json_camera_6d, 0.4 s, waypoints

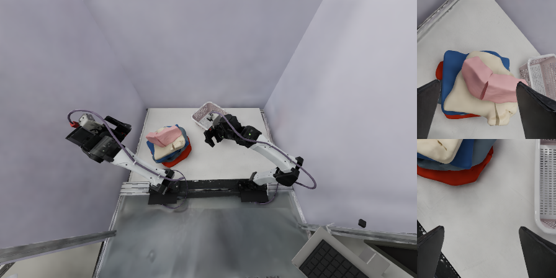R 13 -21 743, -68 -14 72, 60 -66 44, 86. L -421 -34 631, -30 -51 81, 71 -69 -17, 87. Camera 955, 3 -51 -86
{"right": {"position": [0.013, -0.021, 0.743], "rotation": [-0.416, -0.734, -0.536, 0.604, -0.664, 0.440], "gripper": 0.086}, "left": {"position": [-0.421, -0.034, 0.631], "rotation": [-0.640, -0.517, -0.568, 0.706, -0.687, -0.171], "gripper": 0.087}}

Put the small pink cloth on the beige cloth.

{"right": {"position": [0.027, -0.024, 0.744], "rotation": [-0.410, -0.720, -0.560, 0.603, -0.675, 0.426], "gripper": 0.088}, "left": {"position": [-0.421, -0.035, 0.631], "rotation": [-0.641, -0.517, -0.568, 0.706, -0.687, -0.171], "gripper": 0.088}}
